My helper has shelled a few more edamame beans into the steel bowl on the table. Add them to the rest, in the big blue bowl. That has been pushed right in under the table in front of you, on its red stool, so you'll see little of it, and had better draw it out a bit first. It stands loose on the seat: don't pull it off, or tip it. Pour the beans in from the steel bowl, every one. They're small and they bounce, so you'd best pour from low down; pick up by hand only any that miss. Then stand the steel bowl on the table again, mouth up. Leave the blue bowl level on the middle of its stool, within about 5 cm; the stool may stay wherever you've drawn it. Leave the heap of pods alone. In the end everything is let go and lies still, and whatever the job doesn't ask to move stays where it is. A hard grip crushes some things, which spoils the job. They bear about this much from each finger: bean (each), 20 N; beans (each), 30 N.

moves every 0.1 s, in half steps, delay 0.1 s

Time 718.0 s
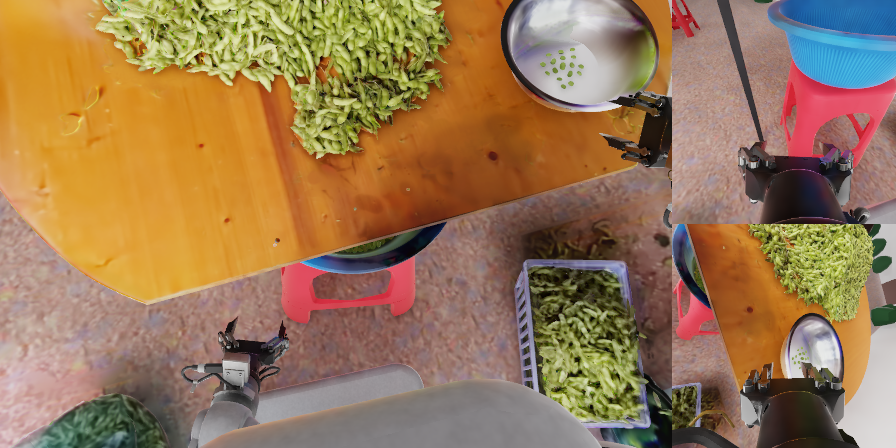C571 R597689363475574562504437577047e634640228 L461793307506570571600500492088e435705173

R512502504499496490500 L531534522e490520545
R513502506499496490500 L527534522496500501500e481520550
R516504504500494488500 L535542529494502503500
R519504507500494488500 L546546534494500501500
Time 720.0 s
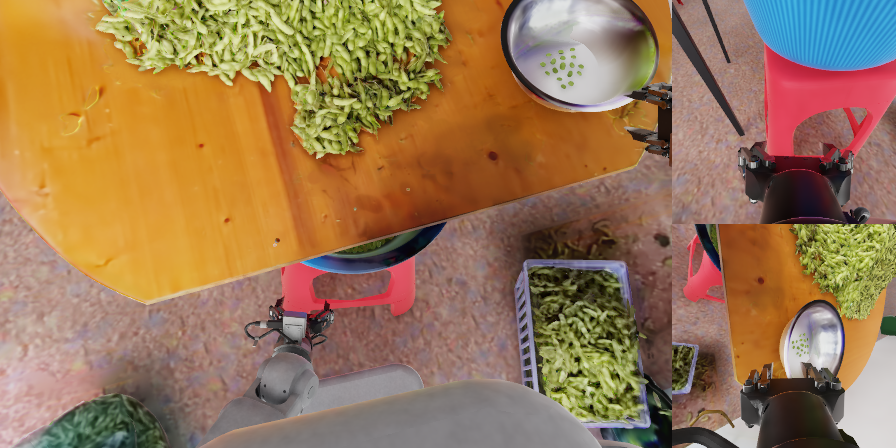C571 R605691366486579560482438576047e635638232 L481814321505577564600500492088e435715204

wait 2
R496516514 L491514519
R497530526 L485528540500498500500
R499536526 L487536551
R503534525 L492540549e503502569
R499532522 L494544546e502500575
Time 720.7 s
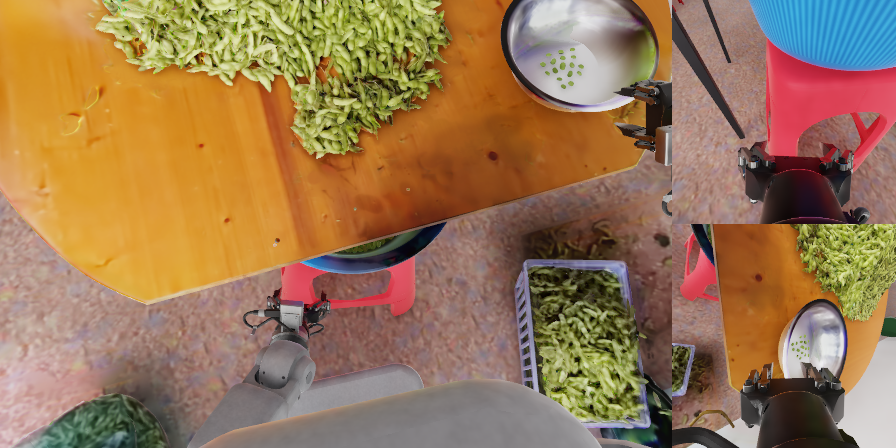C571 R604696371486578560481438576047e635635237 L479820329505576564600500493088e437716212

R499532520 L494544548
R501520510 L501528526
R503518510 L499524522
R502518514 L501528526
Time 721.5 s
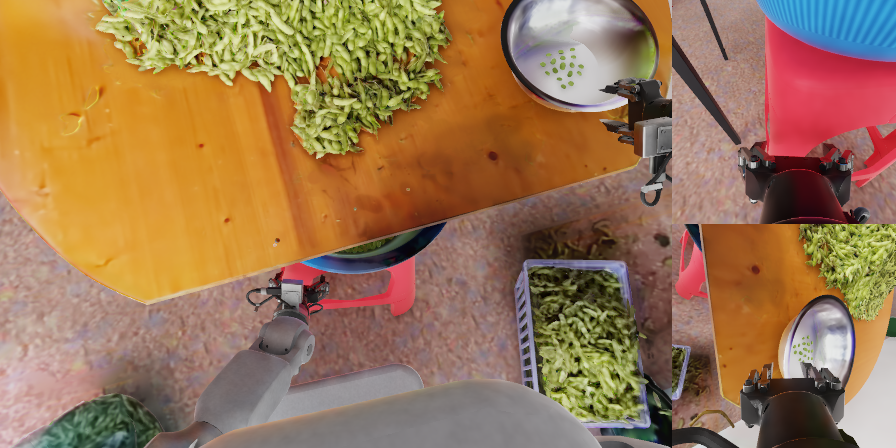C571 R603703376486579560481438576047e635633243 L478831340505577564600500493088e440715231

R501512506 L502514516
R503510506 L500512512
R503510504 L500510512
R501508504 L500510512e500492530
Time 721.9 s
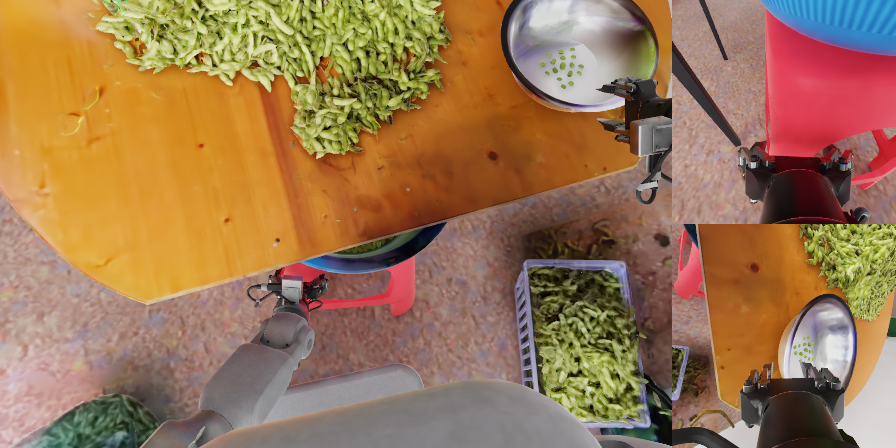C571 R602705378486579560481438576047e635632245 L477834343504577564600500493088e442714236

R501508504 L502508512e500492532
R501506504 L499506510
R504506503 L501504504
R502502500
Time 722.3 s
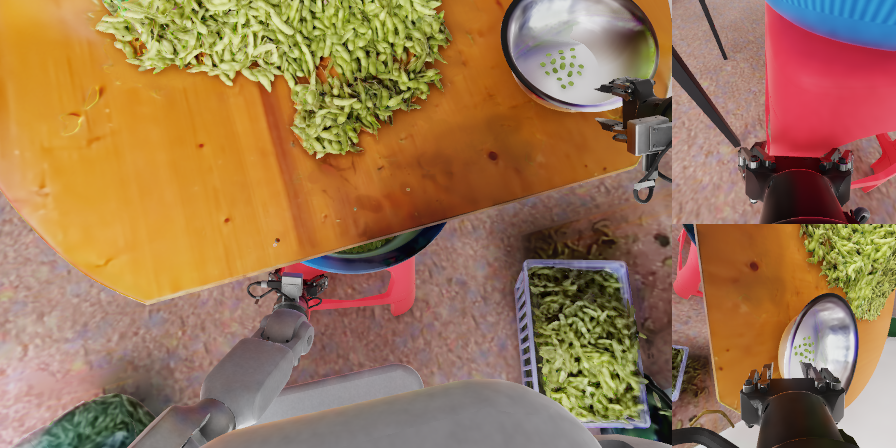C571 R602706378486579560481438576047e635631246 L477835345504577564600500493088e443713241

L504498503
L504498503
L504498503
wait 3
R502502500500500500460 L502500500500500500460
R502500500500500500460 L500500500500500500460
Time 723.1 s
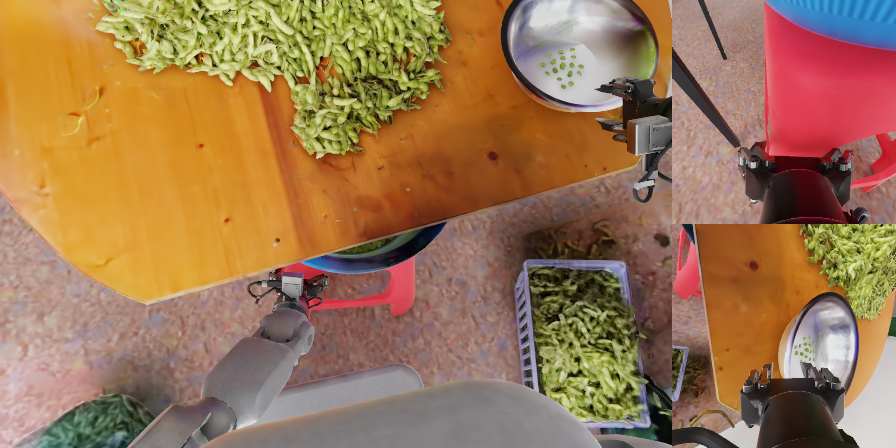C571 R602706378486579560482438576041e635631246 L477835345504577564600500493083e443713241

R500500500500500500466 L500500500500500500460
R500500500500500500486 L502500500500500498460
R500502500500500500489 L502500500500500498460
R500500500500500500489 L502500500500500498460
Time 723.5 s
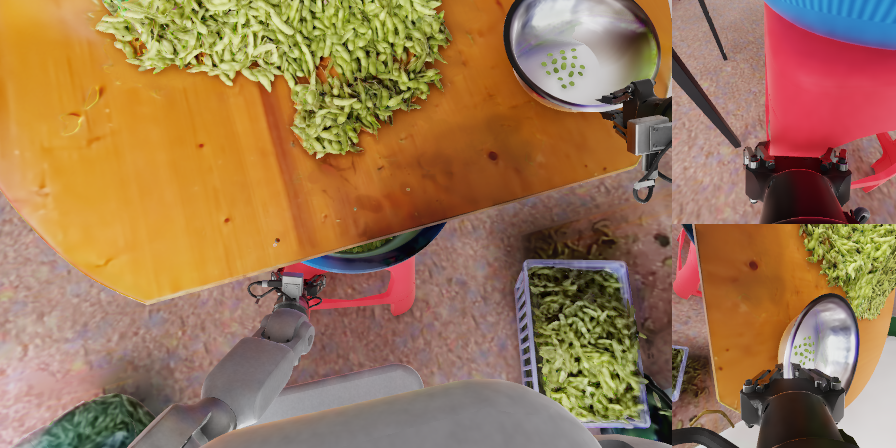C571 R602706378486579560482438576013e635631246 L477835345504576564600501493077e443713241

R500500500500500500489
R500492500 L499500476498498498490
R500482500 L496500455498496498490
R500476500 L498500441500494500490
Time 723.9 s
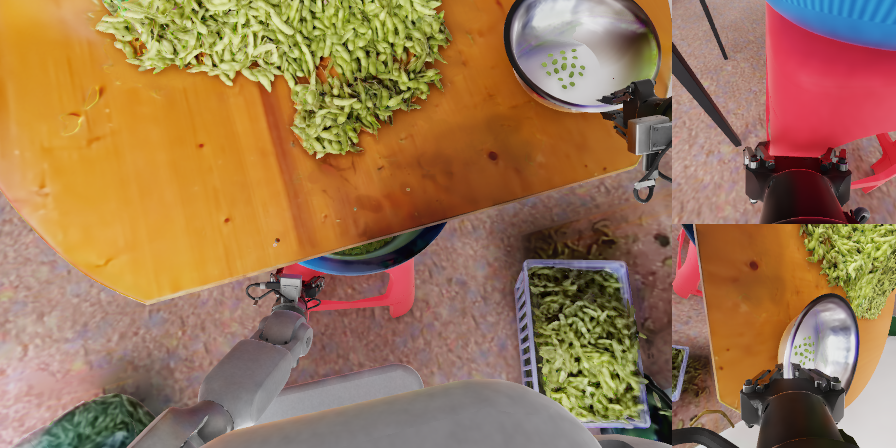C571 R603706378486579560482439577013e635632246 L476835343504577564600500494076e441713239

R497470504 L498502439500496500460
R496468501 L498502437500496500460
R494466501502498502490 L494502437500496500460
R494468499 L494504435498496500460e469500462
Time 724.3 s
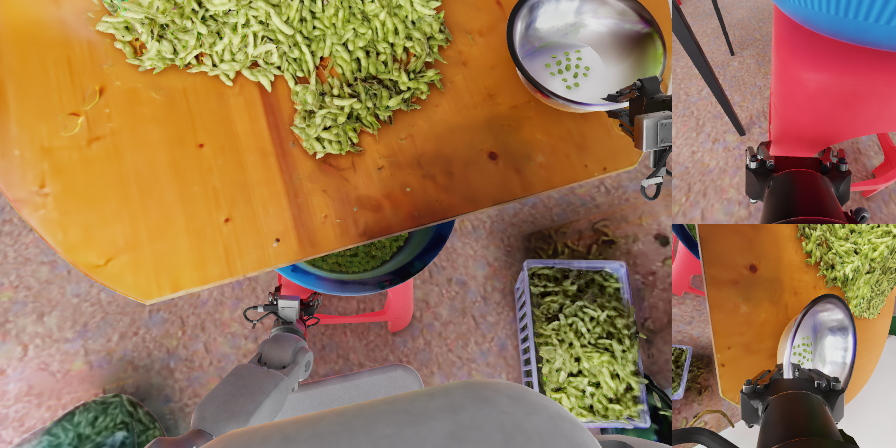C571 R603702377486580559482440578012e635632245 L475835332502576565600500497072e437715229

R496468499 L494504435498496500460e468500466
R493472491502498500490 L492504436500498502460
R490474485502496500490 L492504434500498502460
R490474481502494500490 L488504436498496502460
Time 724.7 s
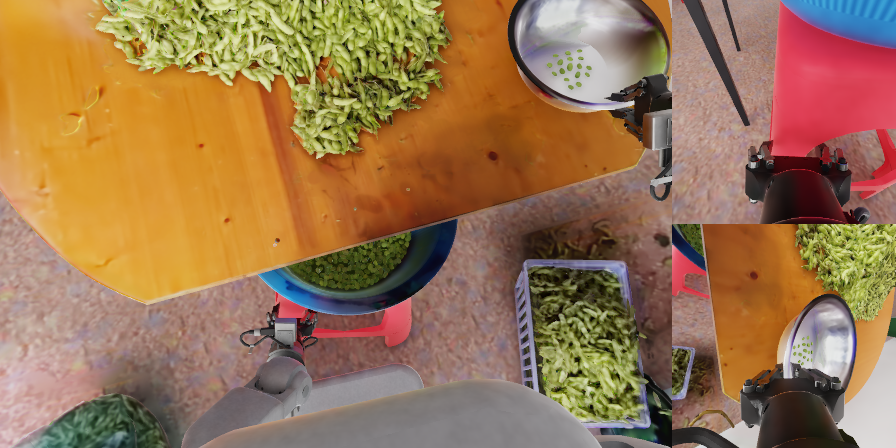C571 R602698374485580558481440578012e635633242 L473835321500576565600499501066e431715221

R490474481502494502490 L484506437498496502460
R489476476 L478506441498496502460
R488480472502494502490 L469506442498494502460
R486482470502492500490 L461506444498494502460
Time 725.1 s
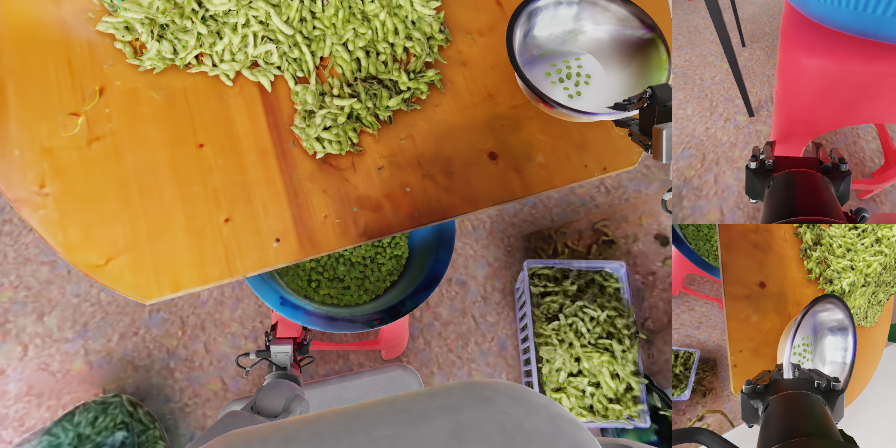C571 R601696368482580557479441578012e635636237 L471835311499576565600499503052e428715214

R490482470502494500490 L450506447499492504460
R488484470502496502490 L445504457499492504468
R487484474502496502490 L458502464500494502483e472490482
R488486480 L471498474e477492489
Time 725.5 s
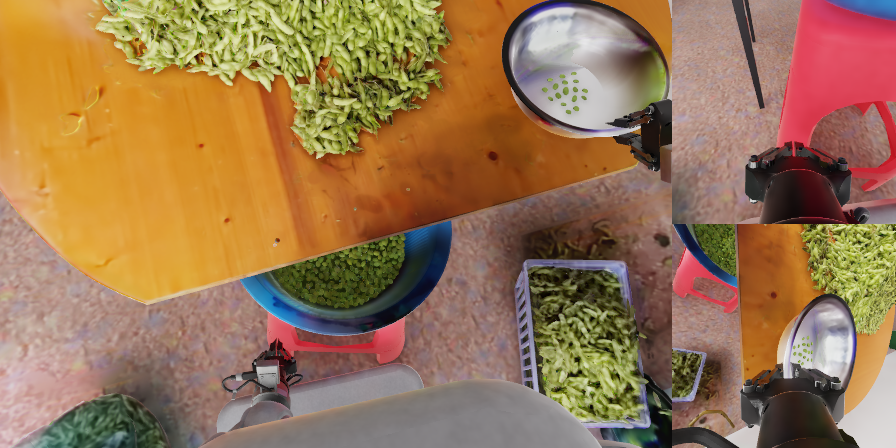C571 R599695361479581555477441578012e635638231 L463836302496577564600499508001e424713207

R493486493 L484500484
R495488495502496500490 L486500486500498502500
R493488493 L486500484
R495490493 L482500482500496502500
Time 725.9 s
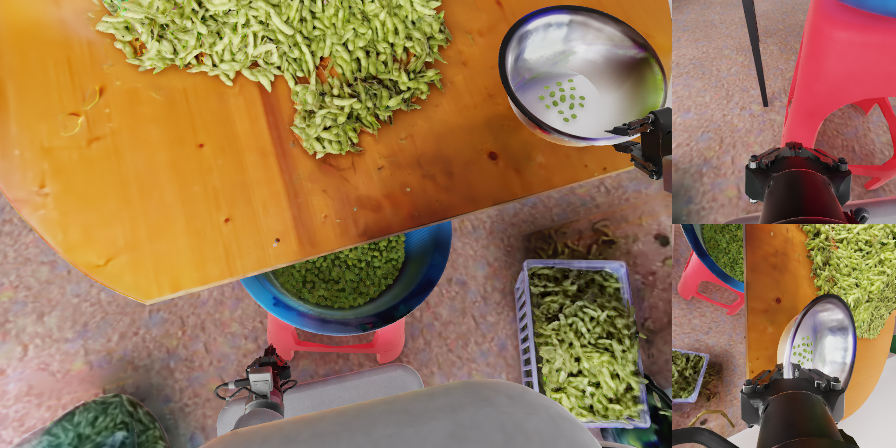C571 R598694358478581554476442577012e634639229 L461835299495576564600499508000e421712206

R495490493502498500490 L482500484
R495490493 L484500486
R495488493 L482500486
R495490495502498502490 L483500488500496502500
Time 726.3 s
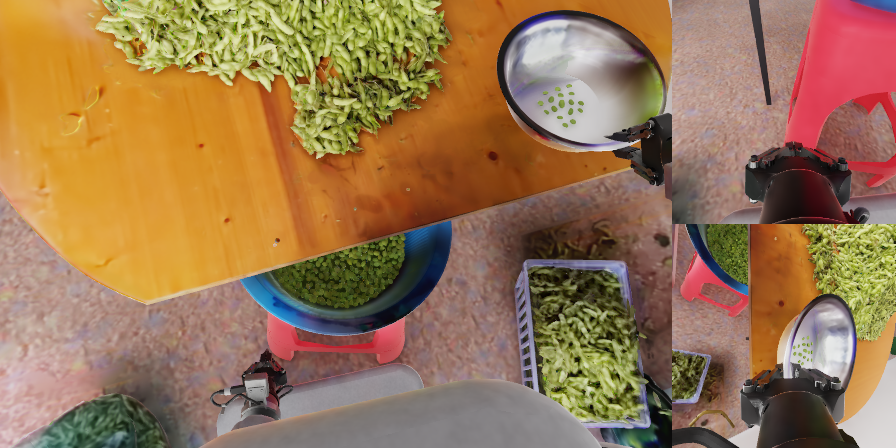C571 R597694355477581554475442577012e634640227 L458835296494576564600499510000e420711204

R496490499 L489500492
R499490504 L493500495
R501490506 L494500497
R499490506 L494500497
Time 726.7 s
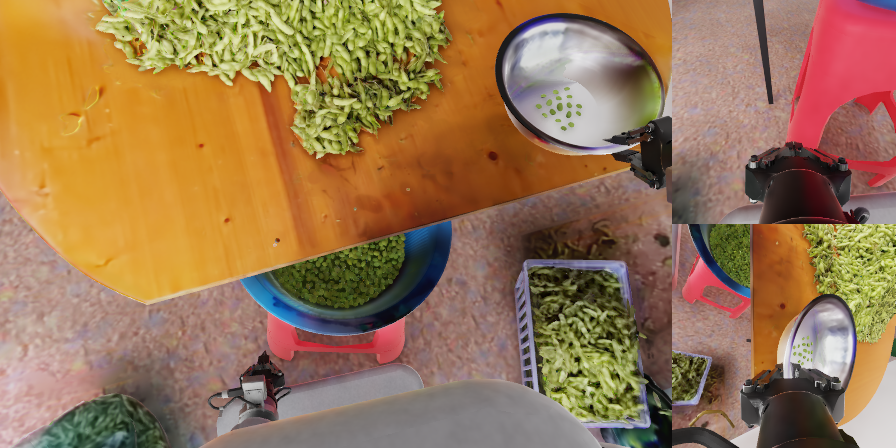C571 R597694354476581553475442577012e634640226 L457835295494576564599499511000e419711203

R499490504
R499494504
R498496502
hold
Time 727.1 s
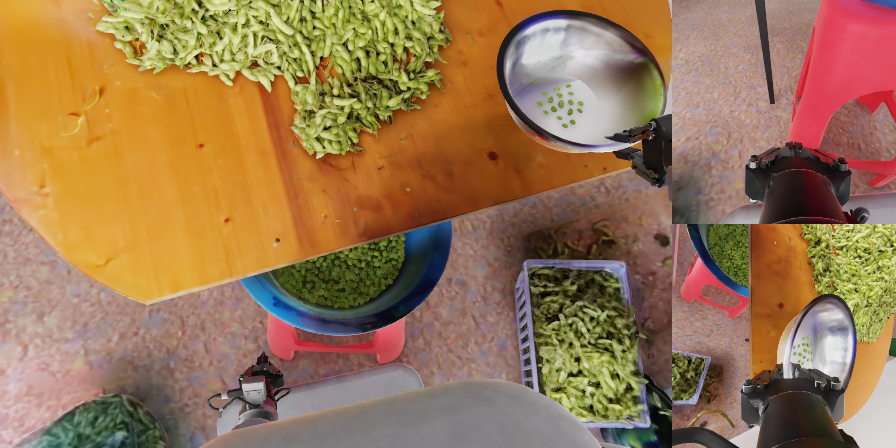C571 R597693355476581554475441577012e634640226 L457835295493576564599500511000e419711203

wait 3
L509500509504512501540
L520498519508524499540
L517498522510530499540
L515498522510528501540
L517500522510528501540
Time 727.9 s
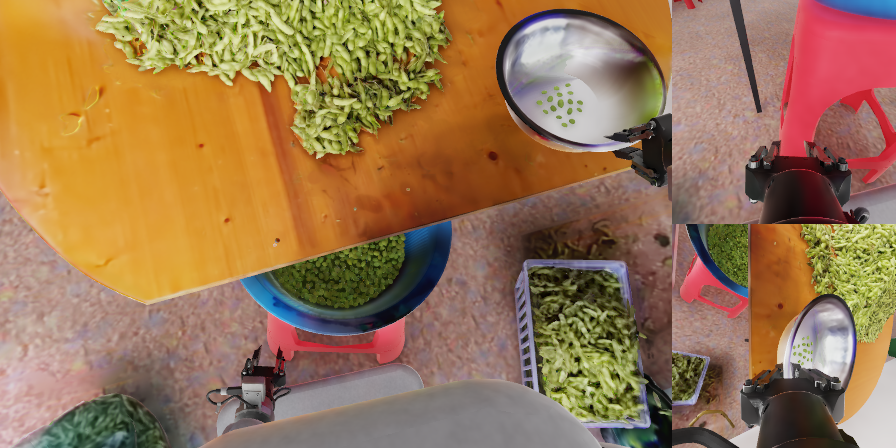C571 R597692355476581554475441577012e634640226 L461835298503573568600498498038e417711205

L521500523510528499537
L513502526508524501522
L510506530508520501509
L509506538506512501500
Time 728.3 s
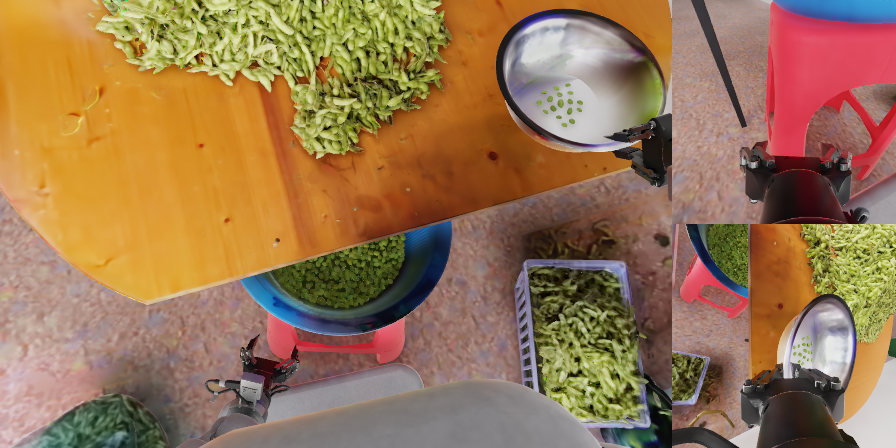C571 R596692355476581554475441577012e634640226 L465834303517567572597499477085e415710210

L507510541
L508510545502502500500
L506510545
L501510540502502500500
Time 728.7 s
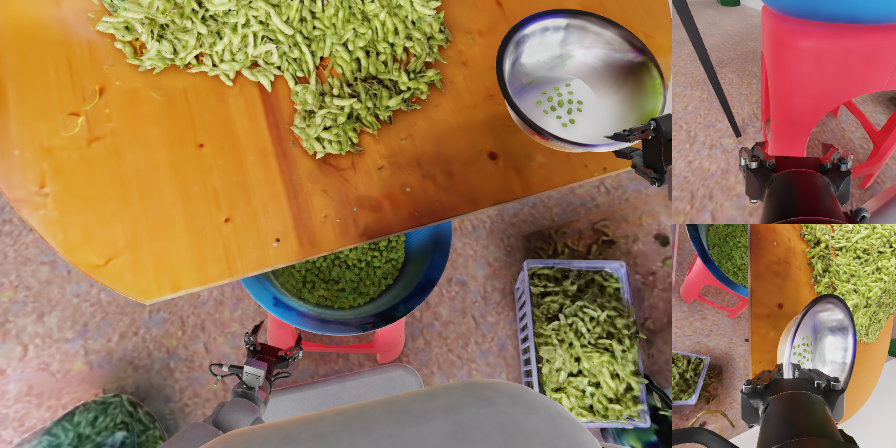C571 R597692355476581554475441577012e634640226 L467836311520566573596500473086e419712216

L501508536
L498508530
L499504520
L498502516502502498500
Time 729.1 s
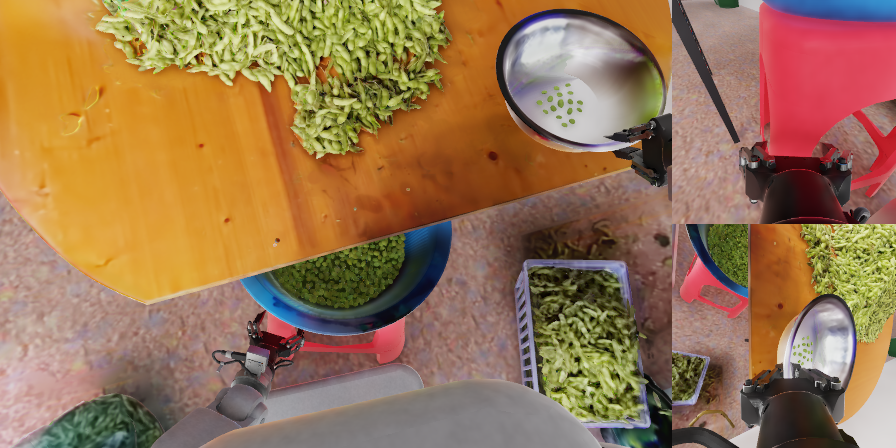C571 R597692355476581554475441577012e634640226 L468837317521565573596500473086e422713221

L500502516
L498504518
L502502518
L502502518
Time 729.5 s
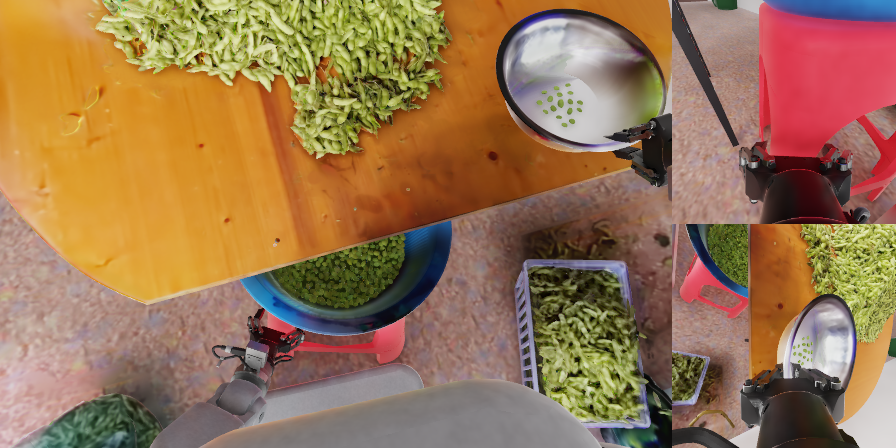C571 R597692355476581554475441577012e634640226 L468838320522565573596500472086e424713224

L500502518
L498500512
L497500506
hold
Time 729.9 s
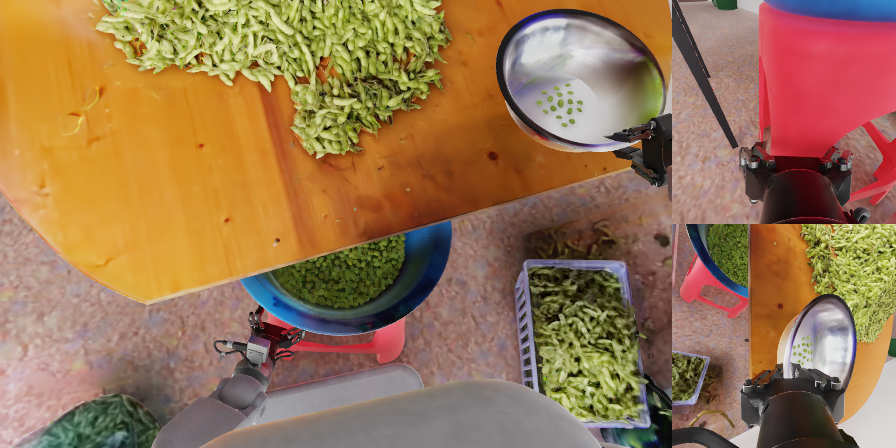C571 R597692355476581554475441577012e634640226 L469838322522564573596500472086e425713225

hold
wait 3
L500500502502500500460
L500500502502500500460
L496500501500500502460
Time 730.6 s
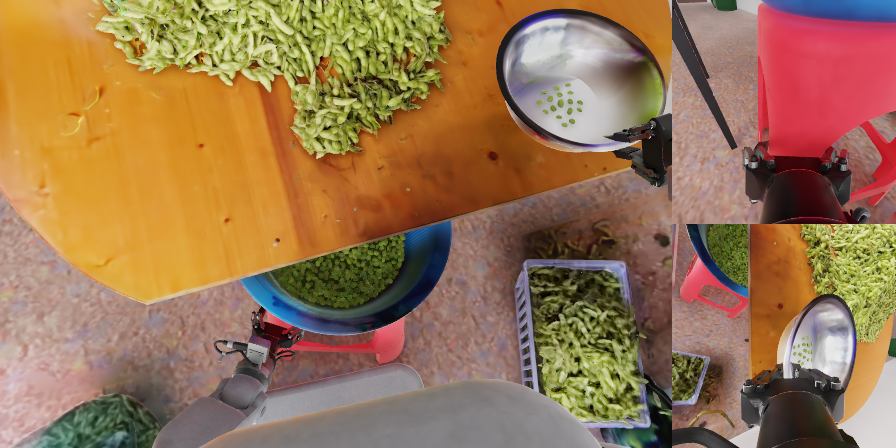C571 R597692355476581554475441577012e634640226 L469838322522564574596499471079e426713226

L496500501500500502460
L496500501500500500460
L496500501
hold
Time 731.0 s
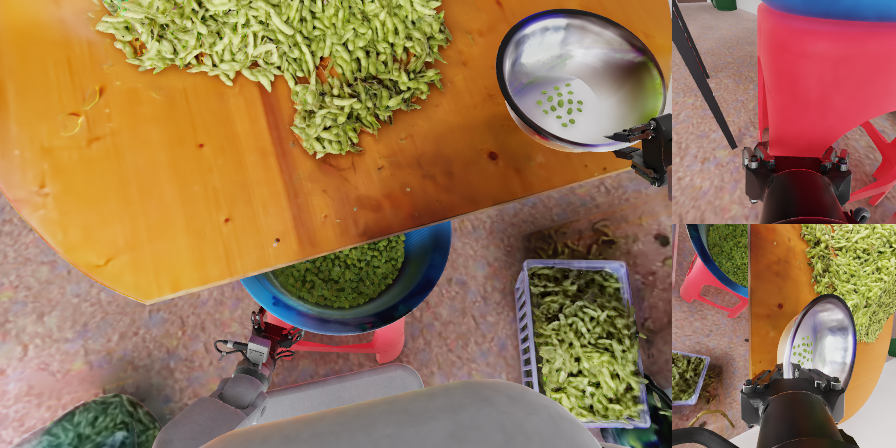C571 R597692355476580554475441577012e634640226 L469838322522564573596500471079e426713225

L508500485500496500490
L518500470500490500490
L528502457500488500490
L539502451498490498490
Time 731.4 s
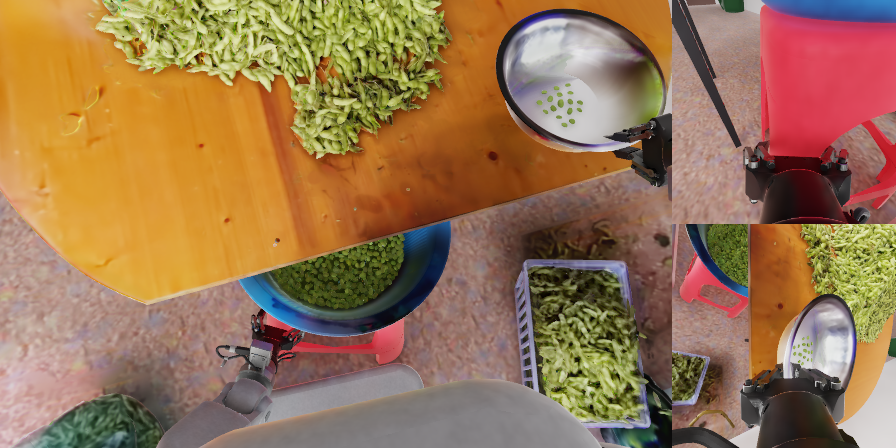C571 R597692355476580554475441577012e634640226 L469838320517564575597501477078e426714224

L535504464
L537504466497498496490
L539502465499496496490
L541502463499496496490
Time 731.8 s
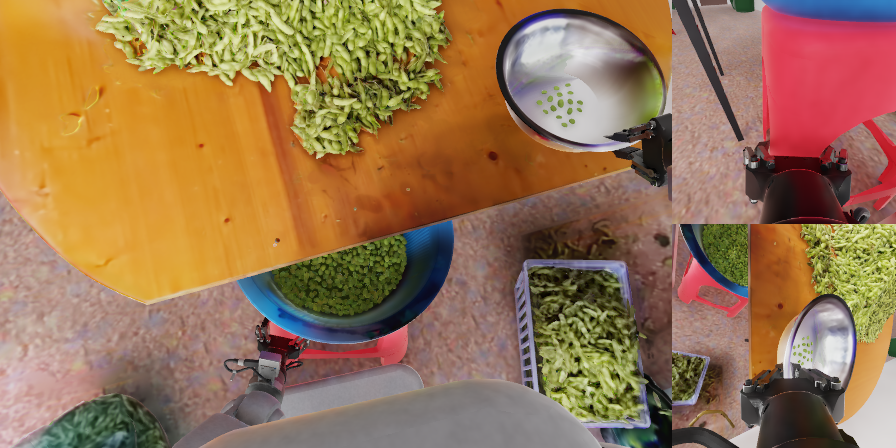C571 R597692355476580554475441577012e634640226 L471838316513564576598502482077e428715220

L534504472
L531502476499500496490
L534502474
L534502472497498496490
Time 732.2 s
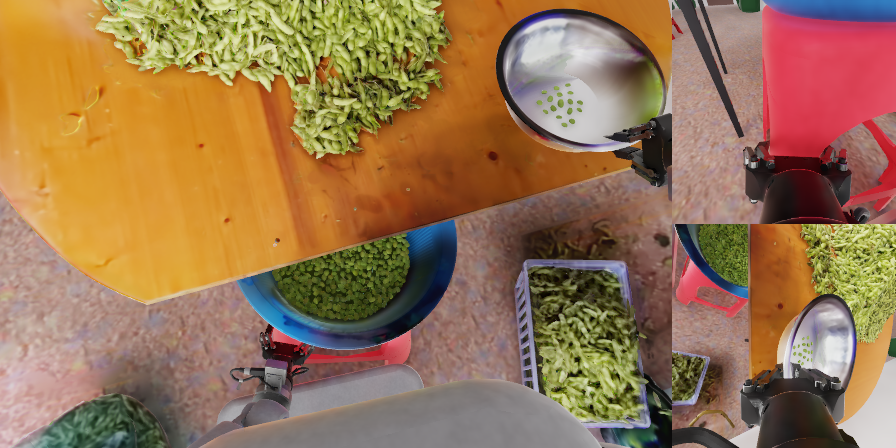C571 R597692355476580554475441577012e634640226 L473838313510564577599502485077e430715218

L534502474
L534502474499498496490e506502499
L533502476e506502501
L531502482
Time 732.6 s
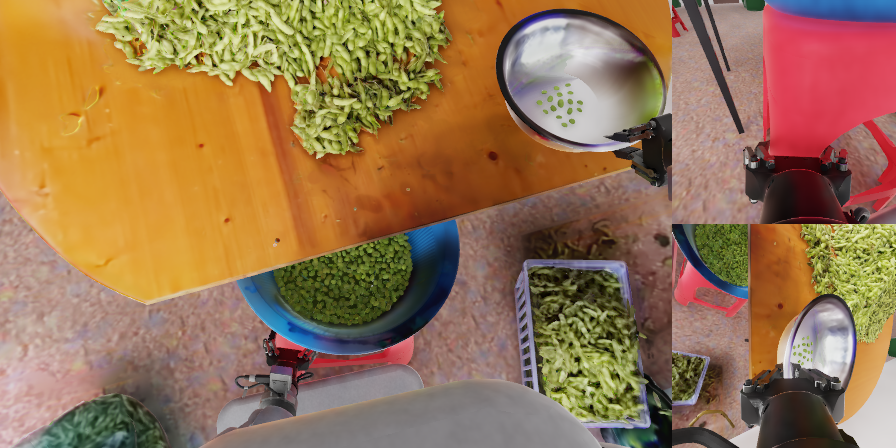C571 R597692355476580554475441577012e634640226 L474838310508564577599501488077e431715217

L526502487
L526502487
L526502487
L524502487
L522502489
L522502489
L522502489
L522502489
L522502489
L522502489
L522502489
L522502489
L522502489
L522502489
R491498473498496500490 L515502492498502498514
R481494443498492502490 L506500497500500500511
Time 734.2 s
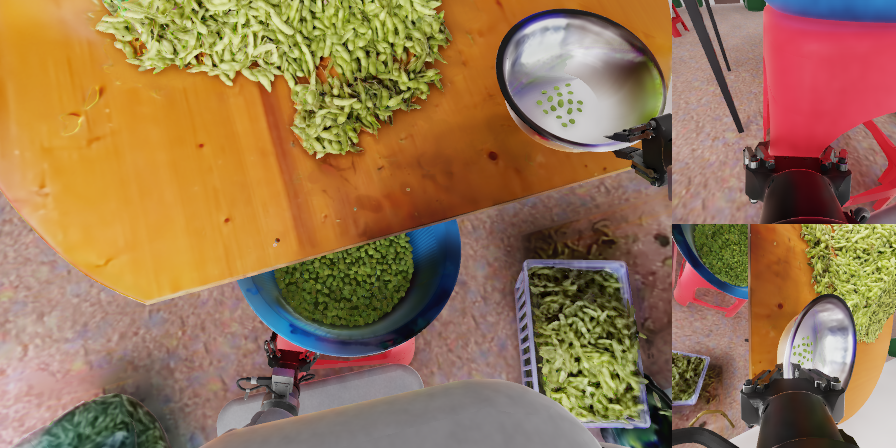C571 R596692354476581554475441577012e634641225 L475838309508564577599501488077e431715217

R475492432497490504490 L500500498500500500509
R481496457498492502490 L494500501
R481494457498492500490 L491496489498500500500
R478494441498492502490 L491494475494500501500
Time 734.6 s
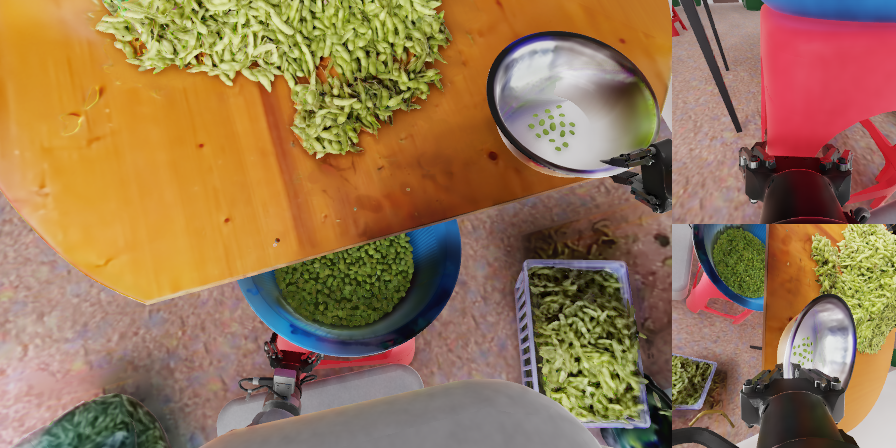C571 R593691343472581551472442576012e632644217 L476838308509564576599501488086e431715217

R475494430497490504490 L492494467494500501500
R483498457498494502490 L496494483
R483496457496494501490 L492494483496500499500
R478496441496492501490 L491494477494500501500
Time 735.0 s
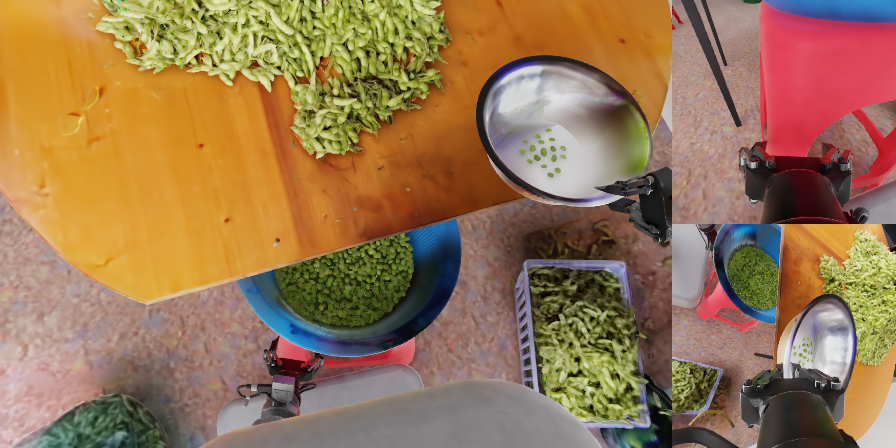C571 R589690332468582548469443576012e629646208 L476837303510567574599500487086e427714213

R473496432496490501490 L490492470494500501500
R481498457498494502490e490480466 L494494481
R481496459496494501490e490470466 L490488481494500501500
R478498439492492503490 L487482474490502503500e459486491
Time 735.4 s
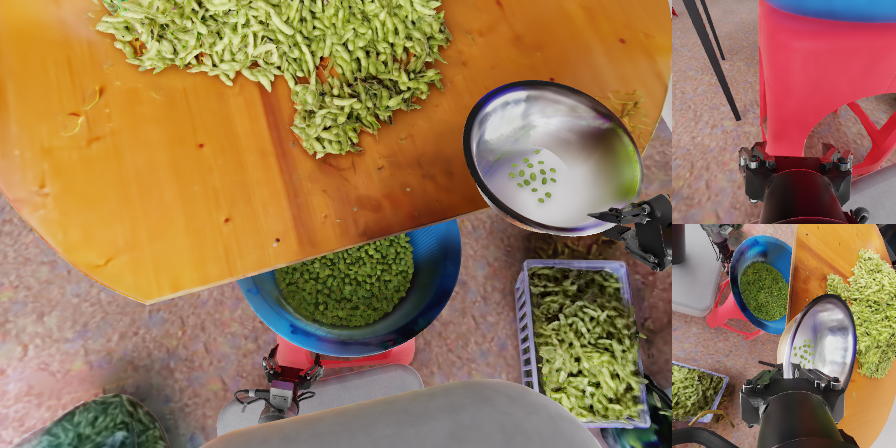C571 R584689322464582545466444575012e626646201 L476836298511570570599500485086e422713210

R473498430494490503490 L488476470490502503500e453482488
R483500457496494501490 L494480487
R479502457494492501490e490458470 L494480487494500501500
R473502442492490503490e487444462 L489480474490502503500
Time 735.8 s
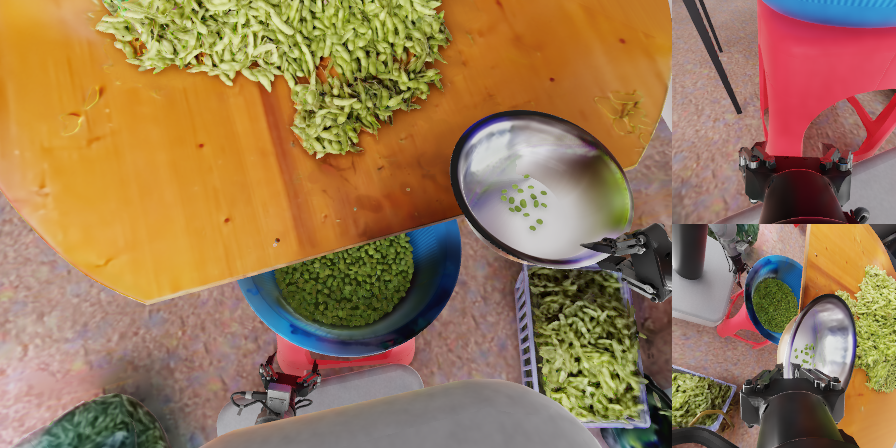C571 R580688311460583539463446576012e622644193 L475833293511575565599500484086e416710208

R473504428487490504490 L488476470490502503500
R484502455492494503490 L492482485
R481504459492494503490e492458483 L494492497
R471506444485490504490e490442481 L492498503
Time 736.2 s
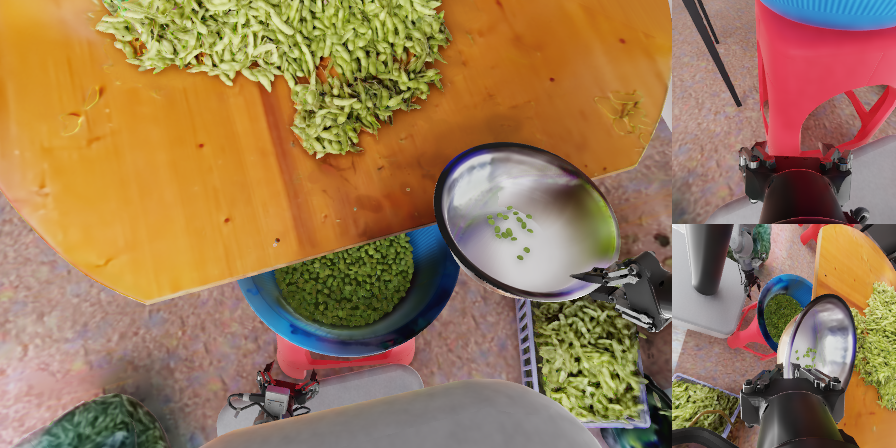C571 R575688300456584532460450577012e620636187 L475830288511579561598500482086e411708206

R467510431481488504490 L490500503
R481508459490494501490 L490500503
R479508459488492502490 L490500503
R469512445481490506490e503460506 L492500503
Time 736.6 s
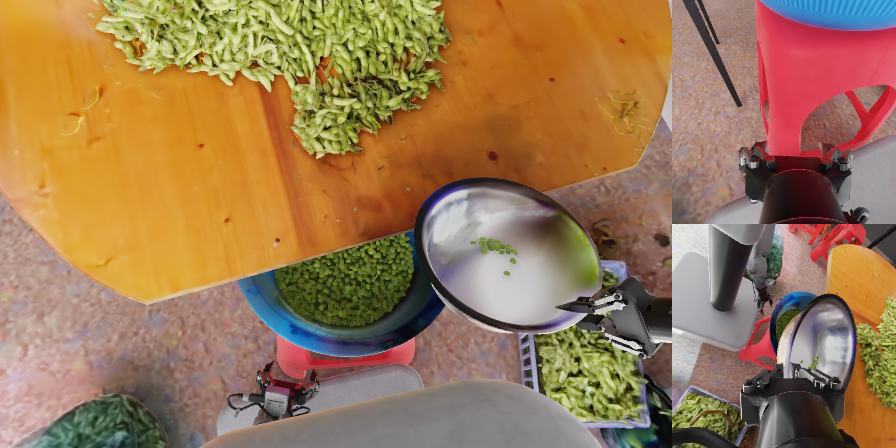C571 R569689290452585521456456578012e618628185 L474830288511579561598500482086e411708206

R473510456483490504490e503462506 L496500501
R471514460482490502490
R462516455477488503490
R452524453473488505490
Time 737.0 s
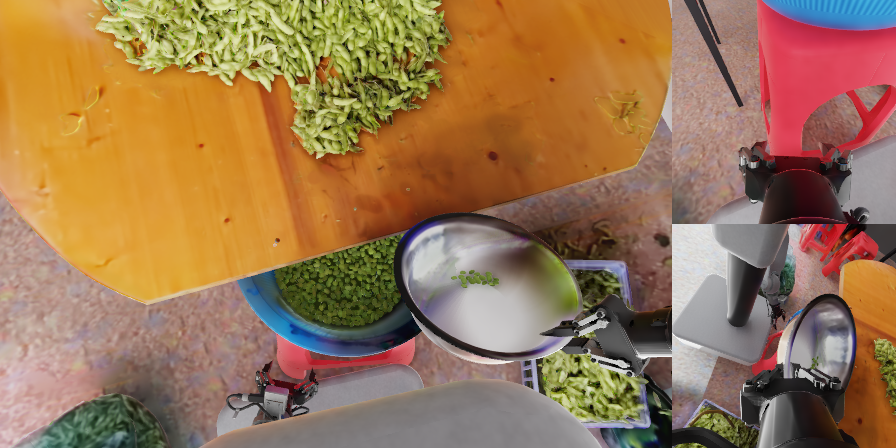C571 R563691281449586506451465580012e620623189 L474830288511579561598500483086e411708206

R448528463471488502490
R443532474472490500490
R440536484474492501490e547518605
R439538492476494499490e542530612
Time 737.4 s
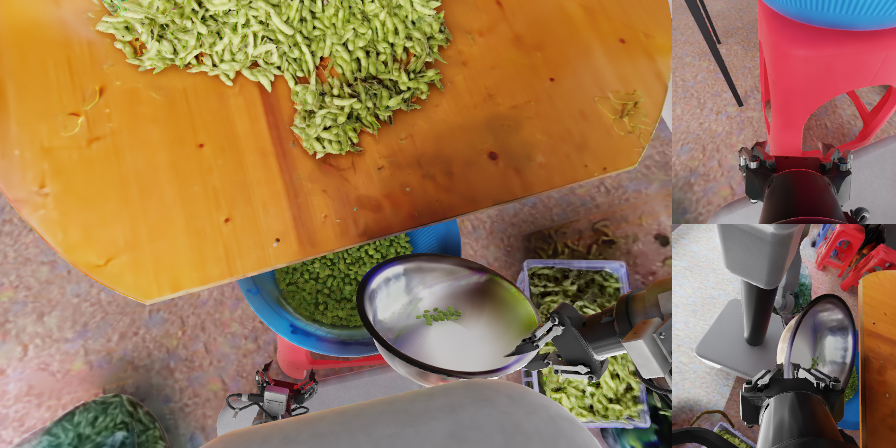C571 R554696275448585489447478582012e627620201 L474830288511579561598500483086e411708206

R438536498478496497490
R462522499486498498490
R464522499484498498490
R449530505478502497490e511524616
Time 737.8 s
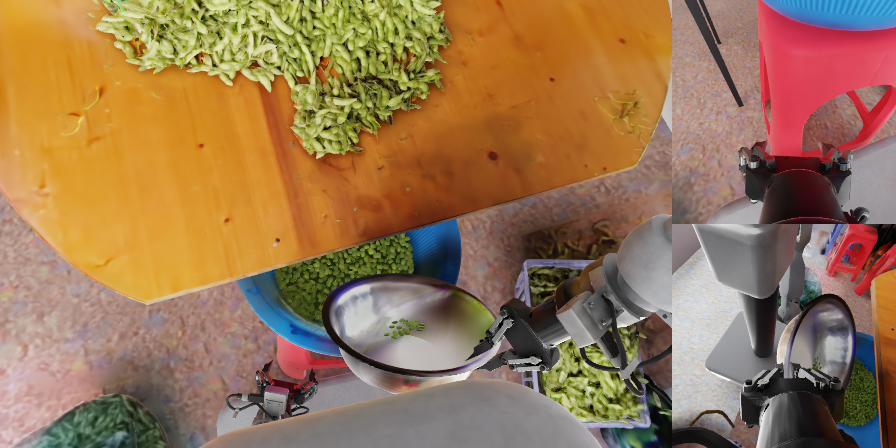C571 R541703275450583475444492583012e634624225 L474830288511579561599500483086e411708206

R460524501482500498490e505524587
R462520509480502497490
R447524517470506496490
R447522521464506497490
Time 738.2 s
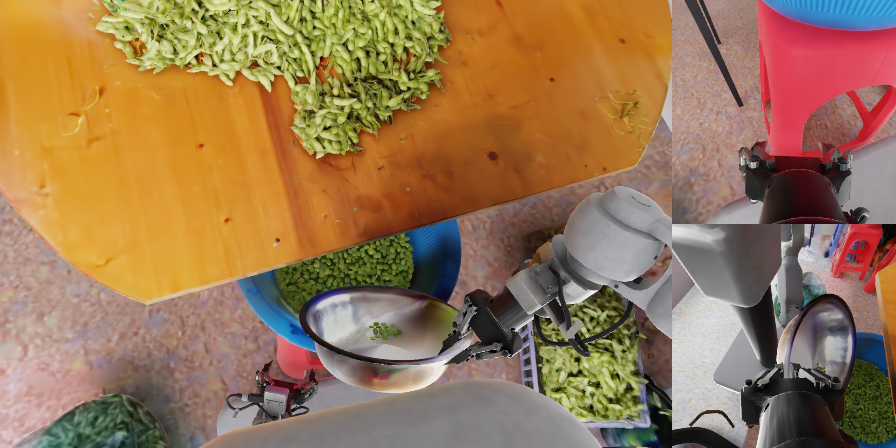C571 R531708277451579463446506584012e634628246 L474830288511579561599500483086e411708206

R457516523462508497490
R464510530462510495490
R470506532462508497490
R475502535462508497490e456492593
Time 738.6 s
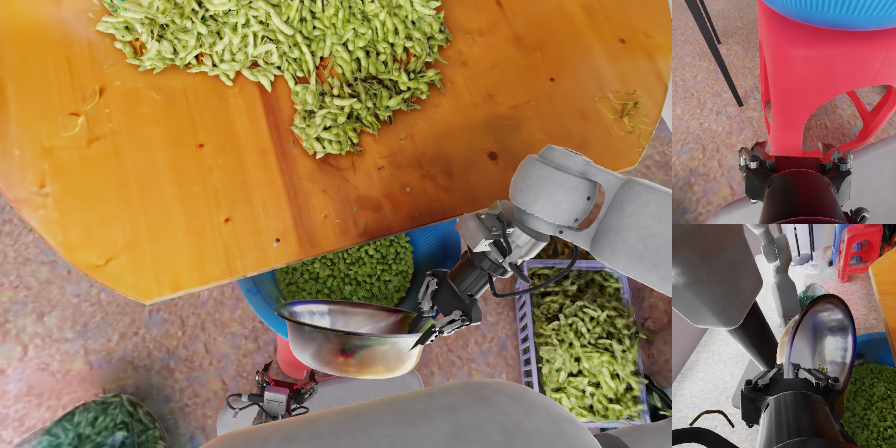C571 R521709281450567446451529582012e628629271 L474830288511579561599500483086e411708206

R481502536464506495490e452488587
R489502539472502496490
R489500539474502497490
R493498535474498497490
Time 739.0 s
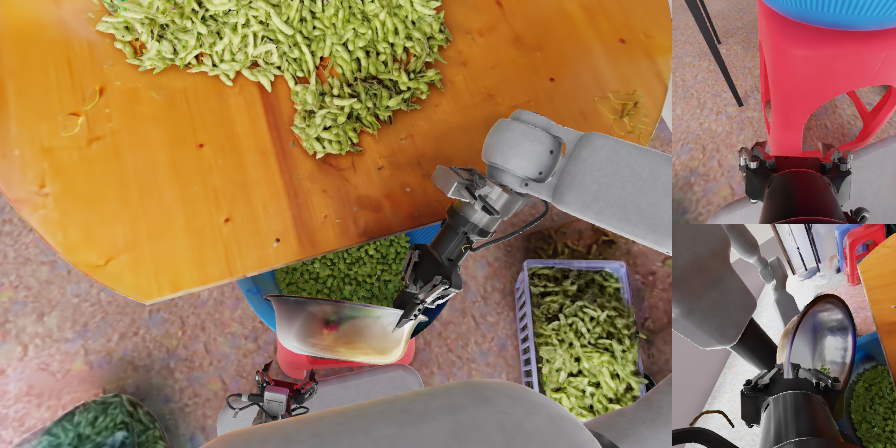C571 R517708288449554433453548574012e619629288 L474830288511579561599500483086e411708206

R496496534474496497490e443490567
R499500522484498498490e460482545
R502496518489500494490
R498486512484500496490
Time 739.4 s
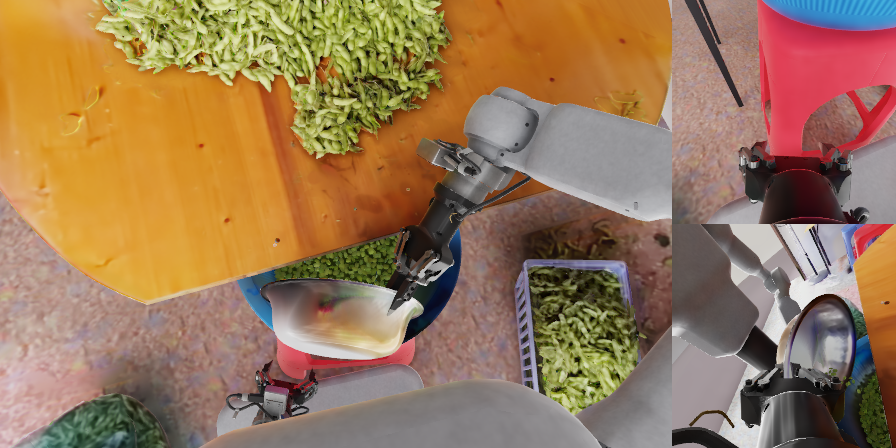C571 R515707293451544425453560565012e610628298 L474830288511579561599500483086e411708206

R494486511484500496490
R499490506486502496490e473476523
R501488504489504494490
R503486504491504495490
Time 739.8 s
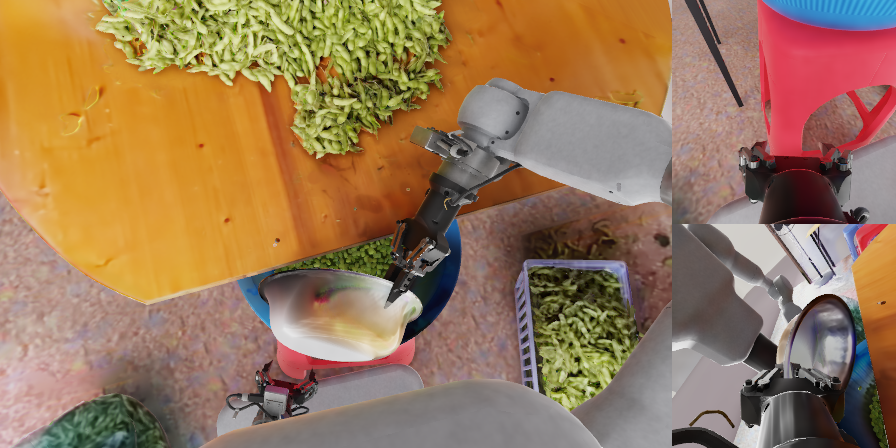C571 R514704295451538421456567559012e605625303 L474830288511579561599500483086e411708206

R502486502491502495490
R502488502493502495490
R504494501
R504498501e487484506
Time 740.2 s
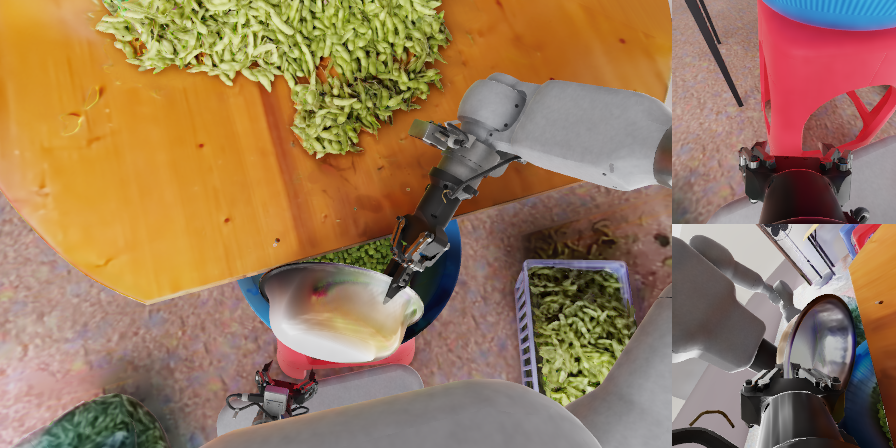C571 R514701296451535420459571557012e600618306 L474830288511579561599500483086e411708206

R502500498e487488508
hold
hold
hold
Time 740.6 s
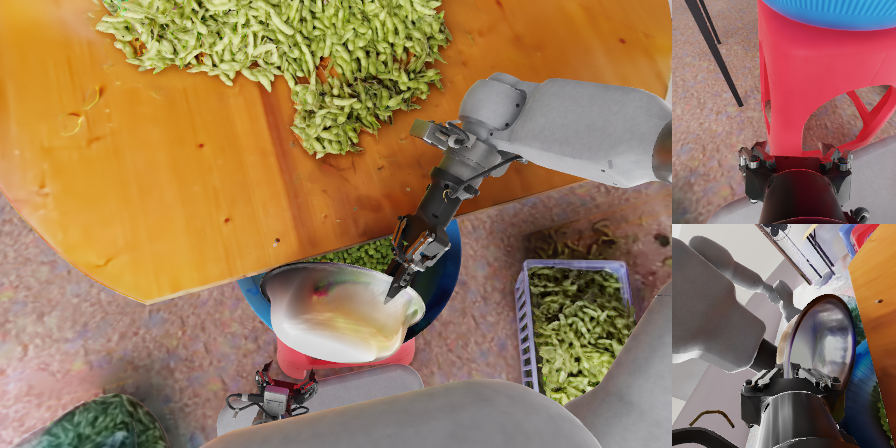C571 R514701296451535420459572557012e600616306 L474830288511579561599500483086e411708206

hold
R512508483513500506490
R522516469529502512490
R532510458534502515490
R534502454532500516490
R536496456534498515490
